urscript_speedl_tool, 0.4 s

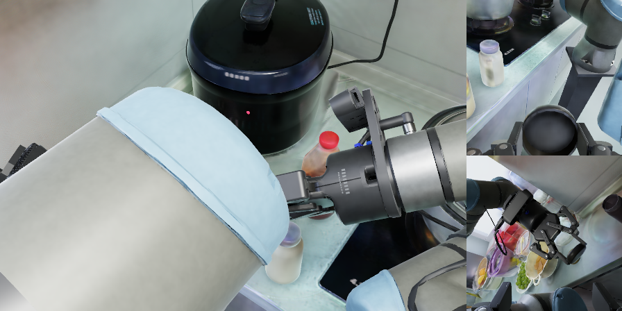R 1 473 348, -91 41 6, 39 79 47, 77. L -165 616 371, 81 56 -18, -12 -13 -98, 52. Camera 799, 0 74 67, 100 0 0

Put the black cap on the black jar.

speedl(in_tool([0.000, 0.000, 0.000, 0.00, 0.00, 0.00]), a=5) # right
rq_move(32) # right
speedl(in_tool([0.223, 0.012, 0.056, 0.40, 1.54, 1.03]), a=5) # left
rq_move(220) # left
